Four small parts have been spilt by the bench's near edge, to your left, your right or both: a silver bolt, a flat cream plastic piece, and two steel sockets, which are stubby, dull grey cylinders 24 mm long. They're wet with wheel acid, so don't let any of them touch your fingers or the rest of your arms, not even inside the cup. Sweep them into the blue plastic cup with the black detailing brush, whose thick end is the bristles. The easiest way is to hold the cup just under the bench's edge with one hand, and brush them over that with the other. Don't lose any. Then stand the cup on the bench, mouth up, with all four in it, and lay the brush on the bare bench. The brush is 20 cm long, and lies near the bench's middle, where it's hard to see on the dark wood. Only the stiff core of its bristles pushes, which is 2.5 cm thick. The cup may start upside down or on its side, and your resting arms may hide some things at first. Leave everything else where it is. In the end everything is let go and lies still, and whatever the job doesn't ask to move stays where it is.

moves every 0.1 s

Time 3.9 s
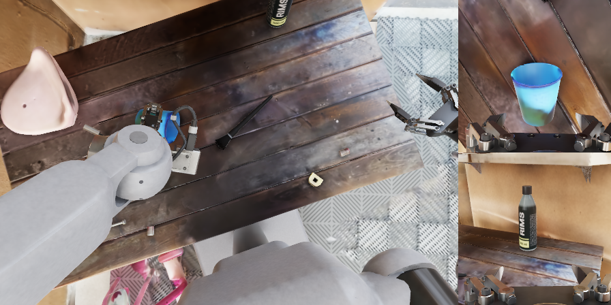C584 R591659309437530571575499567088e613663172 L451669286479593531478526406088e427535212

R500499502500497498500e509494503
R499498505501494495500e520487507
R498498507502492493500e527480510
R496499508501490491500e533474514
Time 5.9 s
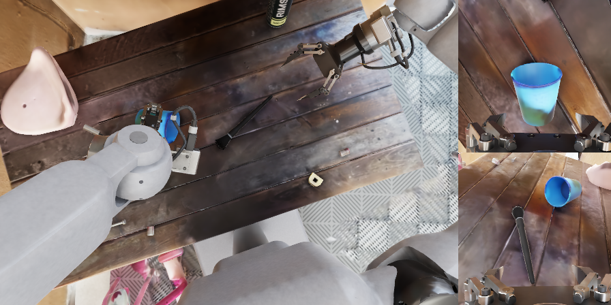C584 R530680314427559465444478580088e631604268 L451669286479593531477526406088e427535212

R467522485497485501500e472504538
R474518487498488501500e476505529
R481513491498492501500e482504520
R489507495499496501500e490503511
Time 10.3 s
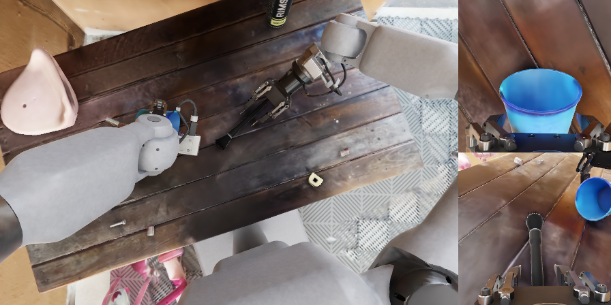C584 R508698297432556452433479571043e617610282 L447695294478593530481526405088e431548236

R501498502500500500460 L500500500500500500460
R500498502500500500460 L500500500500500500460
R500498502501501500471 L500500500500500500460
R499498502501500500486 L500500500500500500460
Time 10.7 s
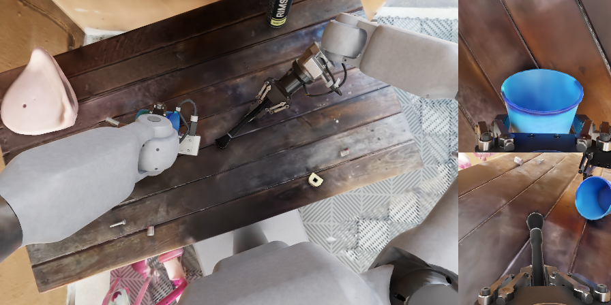C584 R508698298432556453433479571015e618610282 L447695294478593530481526405074e431548236

R500498501500500501486 L500500500500500500460
R499499501500500501486 L500500500500500500460
R500495501 L500492500
R500490500 L500483500
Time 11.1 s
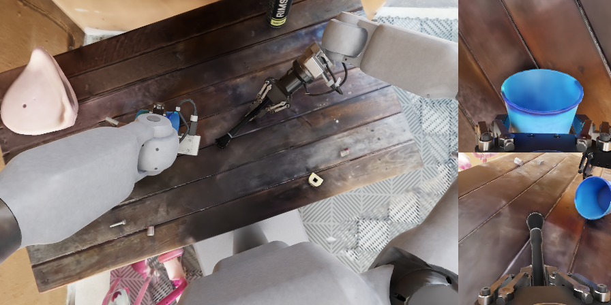C584 R508697298432556453433479571015e618609282 L447693294478593529481525405074e432547235

R499480500 L500469501
R499474500 L500462501
R499470500 L500455502
R499470500 L500452502
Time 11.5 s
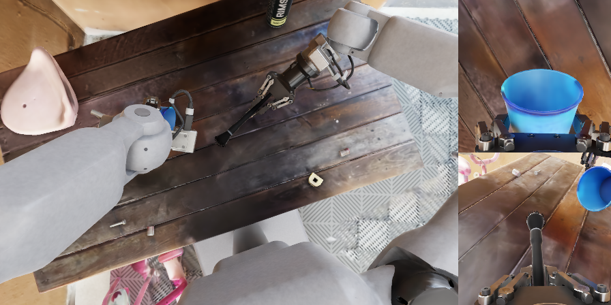C584 R508687298432556453433479571015e620606280 L448678294478593529481525405074e433539224

R499474499 L499458502
R499479499 L499466503
R499489499 L499482502
R499496500 L500493503
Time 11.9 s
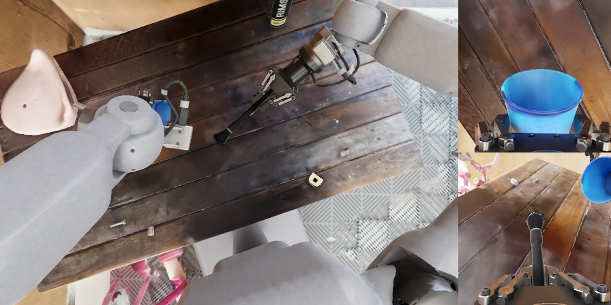C584 R508681298432556453433478571015e622604278 L447668294478593530481526405074e434534216

hold
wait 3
L501500499e498500499
L503501498499500497490e493502499
L505504495498499494490e486505498
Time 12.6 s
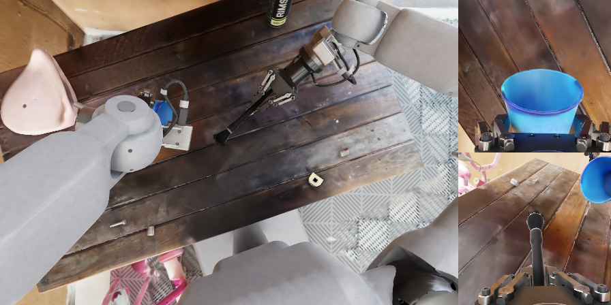C584 R508680298432556453433478571015e622604278 L449668294481594529481526405074e432534215

L506507492497498492490e478509498
L510510490496498490490e472513498
L513510489495498487490e466517496
L514510487495498484490e461521493
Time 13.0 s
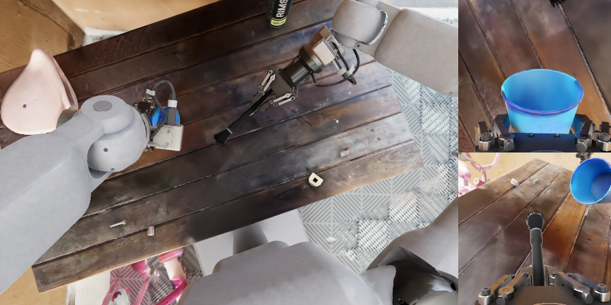C584 R508680298432556453433478571015e622604278 L453671290496597524488523403074e420540213

L514509486495498483490e457526490
L515509484494497481490e454531488
L516507484494496479490e453536484
L513505484495496479490e453541479
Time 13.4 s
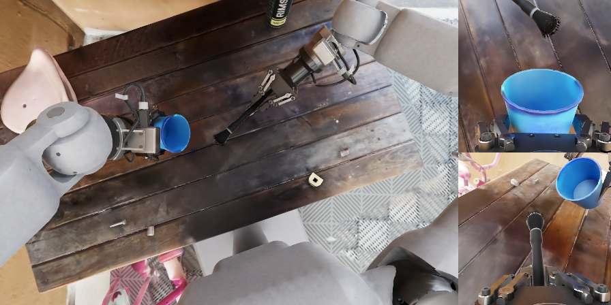C584 R508680298432556453433478571015e622604278 L460674284523596518498519402074e402553206

L512503483496496478490e454546473
L509501482496495476490e457550467
L505499481496494476490e461553462
L500498482497493477490e467556456
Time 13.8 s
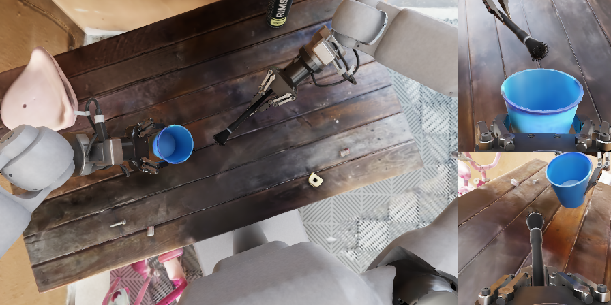C584 R508680298432556453433478571015e622604278 L463674277552584517510514401074e386574191

L496498482498492477490e474557450
L491498481499491477490e482556445
L486499479499490478490e490555439
L481500477500489479490e499552435
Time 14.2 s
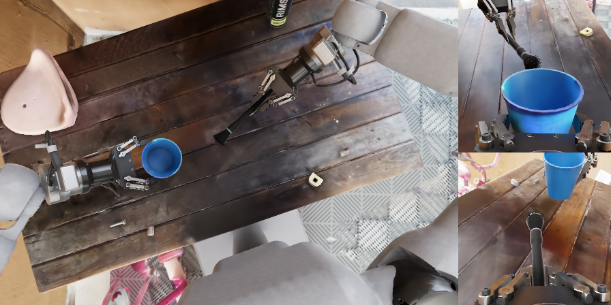C584 R508680298432556453433478571015e622604278 L459672268574563525526508404074e380596167

L477502475501488481490e509548431
L474505472501487483490e518543430
L472506468502486485490e527536429
L472508465502485486490e536530430
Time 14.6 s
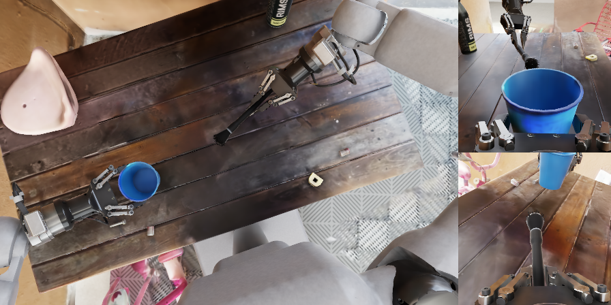C584 R508680298432556453433478571015e622604278 L449673256580543542544504410074e389613139

L472509461502485488490e543523432
L472511457501484491490e550515436
L473512454501484493490e555508440
L477511452500485495490e559502447
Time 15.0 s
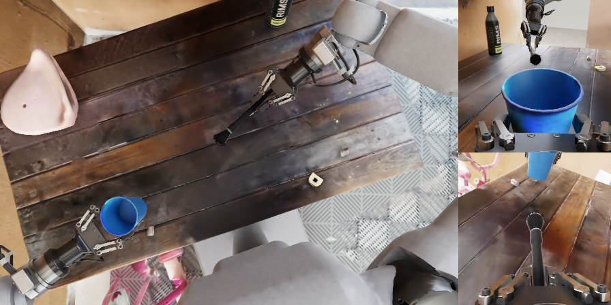C584 R508680298432556453433478571015e622604278 L439677237574531560563500422074e411619114

L479511451499485497490e561497453
L483510450500485498490e562491460
L486510450499485499490e562487467
L489509450497486500490e561485473
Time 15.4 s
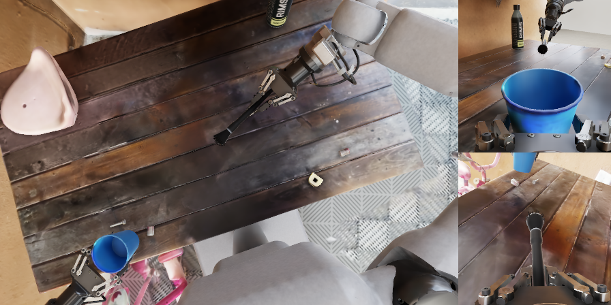C584 R508680298432556453433478571015e622604278 L433681217561530574577498437074e437616100

L492507452497488502490e558484480
L495505455497489502490e554483485
L497504459497490502490e549483490
L499503463497491503490e545483494
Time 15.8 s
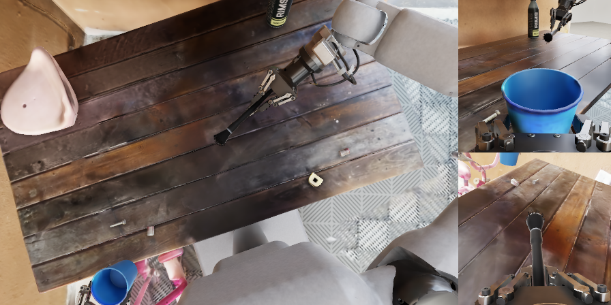C584 R508680298432556453433478571015e622604278 L432683199548535581586499449074e458610095

L501502467497492503490e539485497
L502501472497494502490e533487499
L502500478497495501490e525490500
L501500485498496501490e518492501
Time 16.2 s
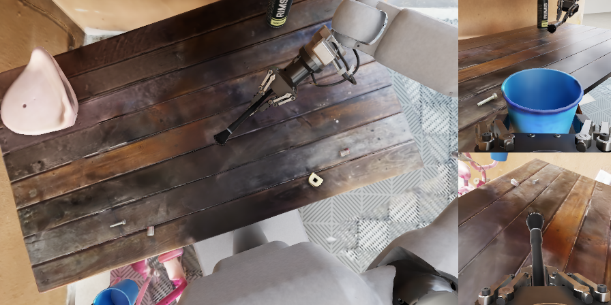C584 R508680298432556453433478571015e622604278 L433684189540539583590499457074e471605094

L501500491e510495501
L501500496e503498500
hold
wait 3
R494497499499501500490e498499502
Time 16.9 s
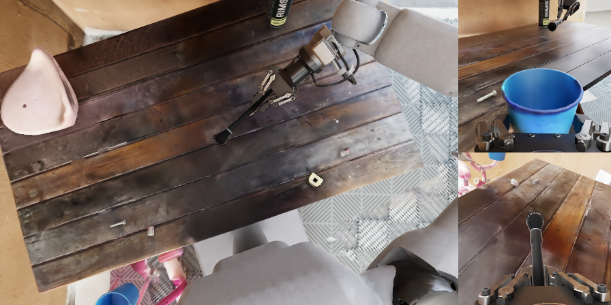C584 R507680298432556453433478571015e621604279 L433684187539540583591499458074e473604095

R476492497496504501490e493499507
R454486492492506502490e485499515
R437483485488508502490e477499521
R427483480484510500490e471499525
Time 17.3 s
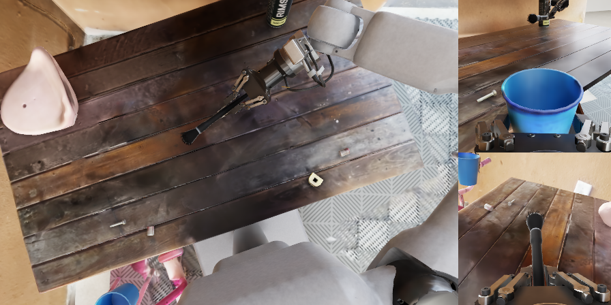C584 R487673295425547454443488581015e614604284 L433684187539540583591499458074e473604095

R424488471482510497490e465499527
R427496462481510493490e460499527
R436505451481508488490e458500526
R448515442482505484490e455501524
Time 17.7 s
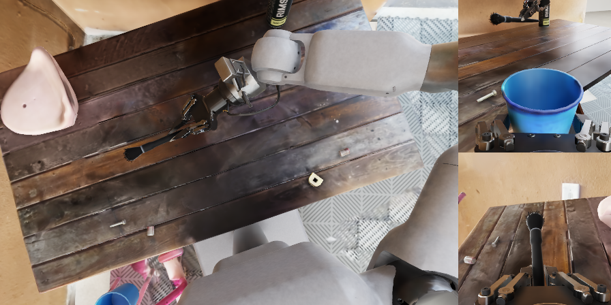C584 R458673278424546454458519589015e598603294 L433684187539540583591499458074e473604095

R461522436484503481490e455501521
R477526433488500479490e457501517
R491526434491498480490e461501513
R500523442493497483490e467501509
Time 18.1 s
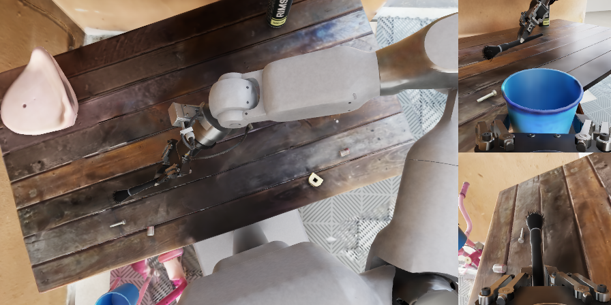C584 R450682253439558447469544584015e581603300 L433684187539540583591499458074e473604095

R506518455495496486490e475501506
R506512472498497491490e484501504
R502505489500499497490e494501501
R501502496
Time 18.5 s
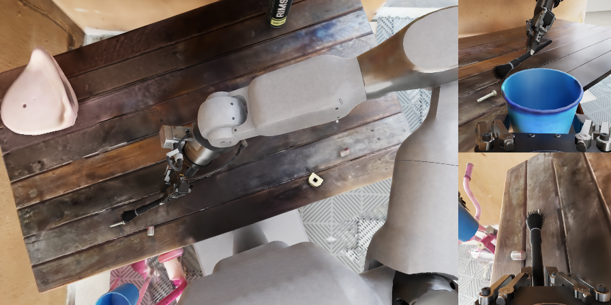C584 R452686243447563444471549582015e576603302 L433684187539540583591499458074e473604095

hold
hold
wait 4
L502506500e501504500
L508520500499501500490e503514500
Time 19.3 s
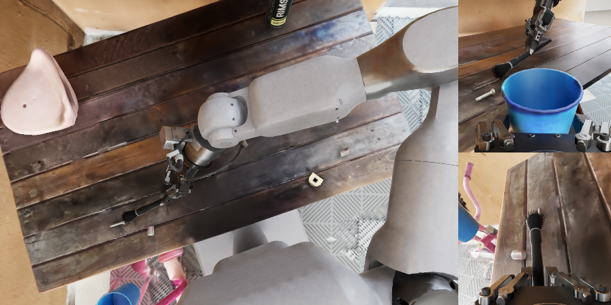C584 R453687243447563444471549582015e576603302 L435686186540540582590499457074e473606095

L517539502e505527500
L526552507500502500490e506538502
L536559512500504499490e506545504
L542559518501506499490e505549507
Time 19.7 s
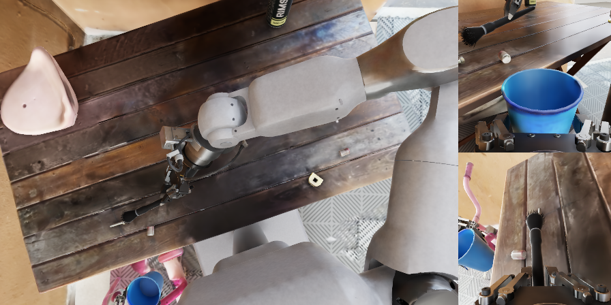C584 R453687243447563444471549582015e576603302 L447708189544542579588499452074e475620096

L546555522502508499490e505548509
L545545524503508499490e503543510
L537533522503507499490e503534510
L524520515502504499490e502522507
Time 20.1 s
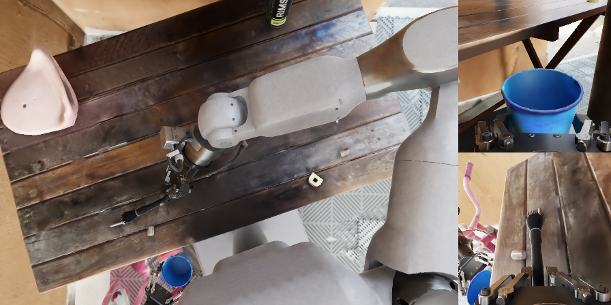C584 R453687243447563444471549582015e576603302 L463725197552540575582499443074e477635099

L508508509e500509503
L501502503
hold
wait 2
R505508495 L497501505
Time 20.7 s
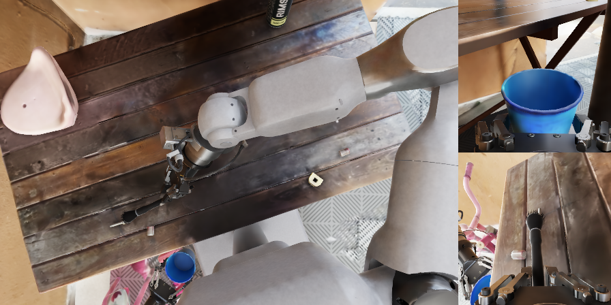C584 R453687243447563444471549582015e576604302 L464726199553539575582499443074e476637100

R511517490 L495501510
R515519486e501499500 L492500514e476499498
R514516486e499496500 L492499516e473498498
R512508484 L495499513
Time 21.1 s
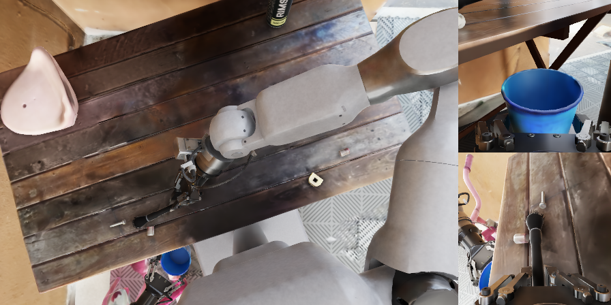C584 R458694238447563444471549582015e577604301 L460727204553540575582499443074e469637099

R511502480 L495499513
R512500478 L496498509
R512500477 L499498504
R512499478e502497499 Le493495498
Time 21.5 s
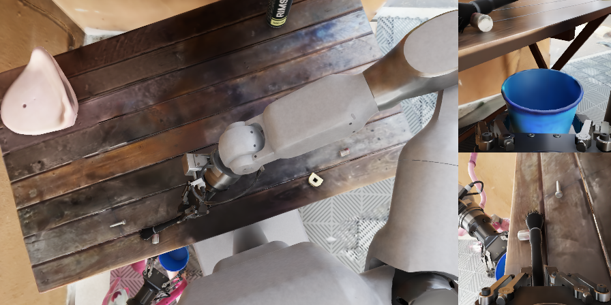C584 R463694229447563444471549582015e579605301 L459727206553540575582500443074e467639100

R512499478e501496500 Le492494498
R511499481 L502499498
R509499483
R508499485
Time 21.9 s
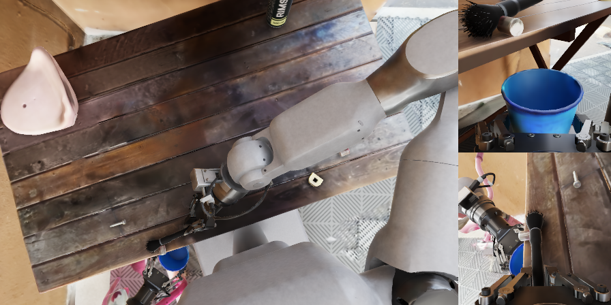C584 R467694222447563444471549582015e579604301 L459726206553540575582499443074e466638099

R508500486
R508500486
R507499486
R503490494
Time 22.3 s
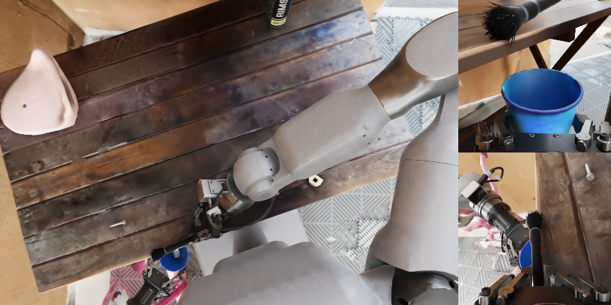C584 R470694217447563444471549582015e580605301 L459726206553540575582499443074e466638099

R500482503
R490479515
R484480519 Le495497499
R476489526 Le495497499
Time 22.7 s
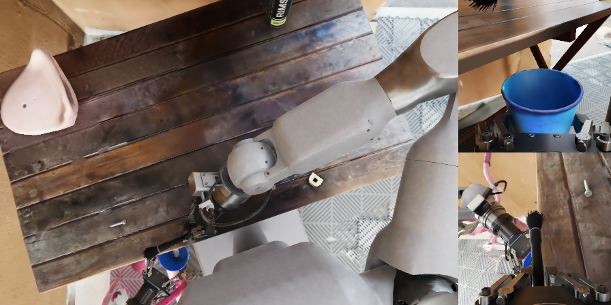C584 R466686221447563443471550582015e580600300 L459726206553540575582500443074e465637099

R472497527
R473501527500500501490
R473501527
R472502528e477493503
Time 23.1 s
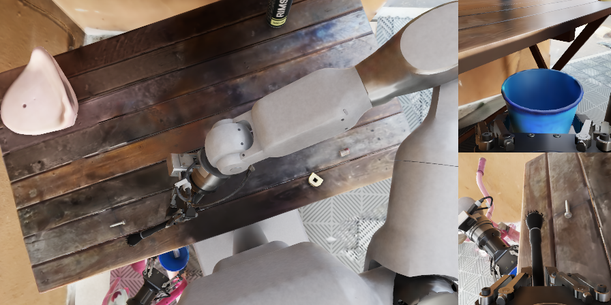C584 R455686230447562442470550581015e573600302 L459726206553540575582499443074e464637099

R471501528e475492503
R481501521
R481501521500502501490
R477500521
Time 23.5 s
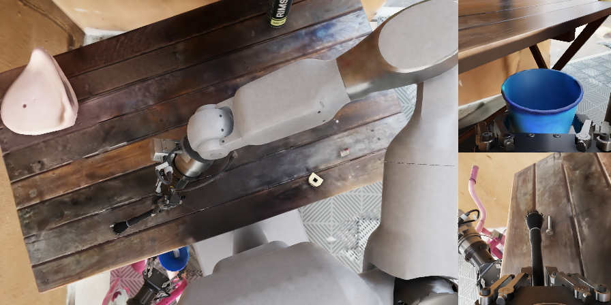C584 R446686237446561442470550581015e565598302 L459726206553540575582499443074e464637099

R475501524e479496501
R479501520e482495500
R489500514
R491500511
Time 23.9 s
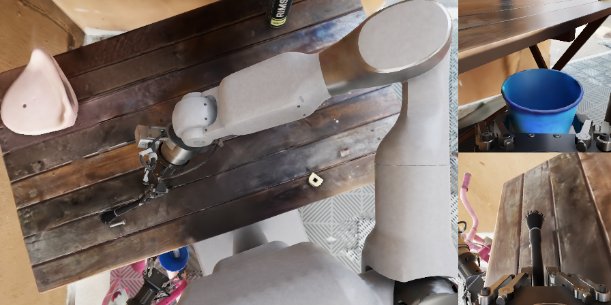C584 R439687243446561442470550581015e559598302 L459726206553540575582499443074e464637099

R490500510500500501490
R489500511
R491500510
R493499507
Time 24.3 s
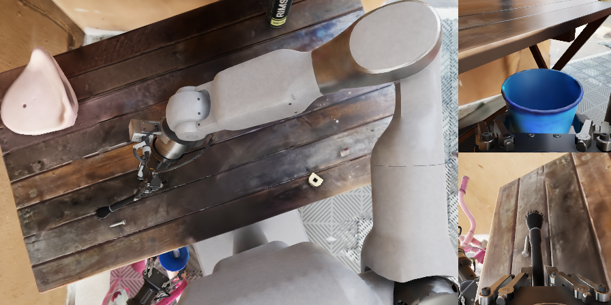C584 R436687246445561442470550581015e557599302 L459726206553540575582499443074e464637099

R494499506
R495500505
R495500505
R495500505
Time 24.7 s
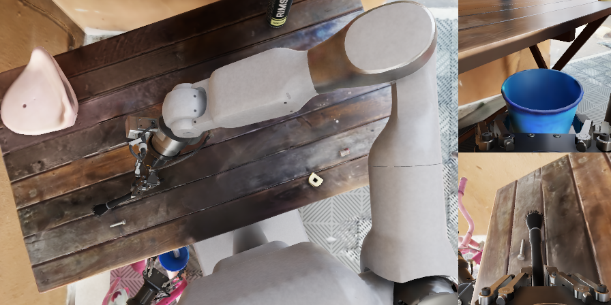C584 R434687247445561442470550581015e556599302 L459726206553540575582499443074e464637099

R495499505
R496499504
R498500503
hold
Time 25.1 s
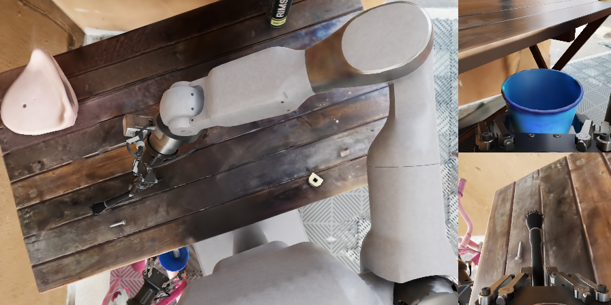C584 R433687248445561443470550581015e555599302 L459726206553540575582499443074e464637099

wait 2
R502509496 L495500499
R505518491 L490500497
R509521486 L484502495
R509517485 L482502494
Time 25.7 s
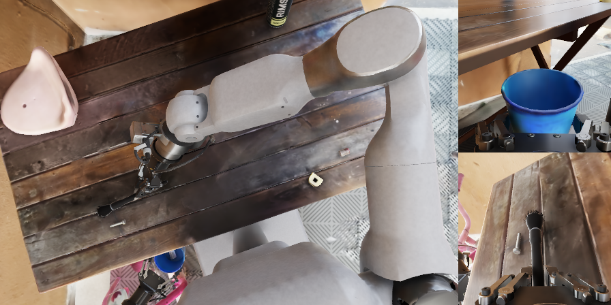C584 R435693245445561443470549582015e555602302 L455726205553539575582499443074e462637099

R510509482 L479502494
R511503480 L478501494e496507503
R511499478 L479501495e498508503
R512499478e511508500 L479501496
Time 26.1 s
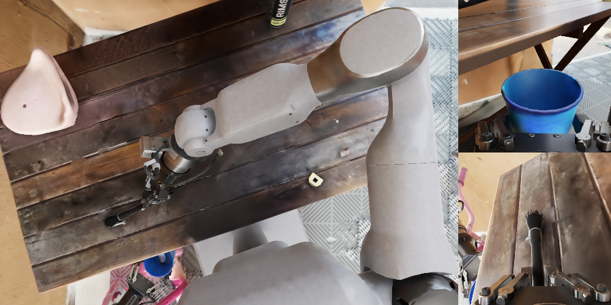C584 R439695238445561443470549582015e557604303 L448726202553539575582499443074e459638100

R512500478e511509500 L482502496
R512499477 L485502496
R512499478 L492501498
R511499478 L496501499
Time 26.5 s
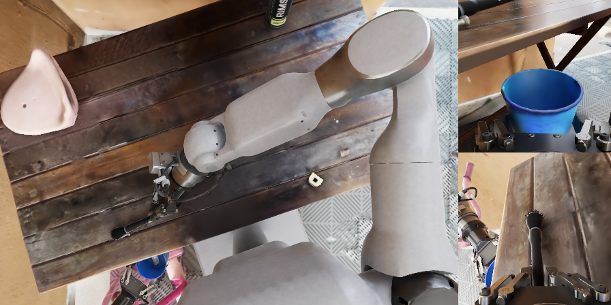C584 R444695230445561443470549582015e560606303 L443726201553539575582499443074e456638100

R512500478
R512499478
R512499478
R512499478
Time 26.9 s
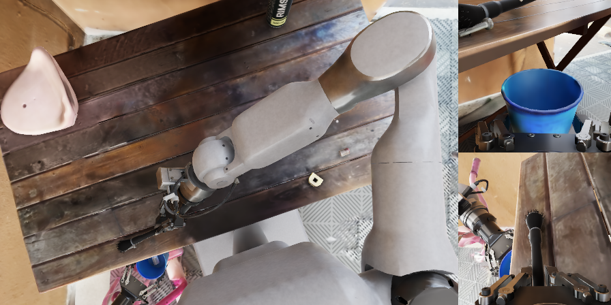C584 R448695222445561443470549582015e561607303 L443726201553539575582499443074e456638100

R511499480
R509499483
R508500485
R508500485
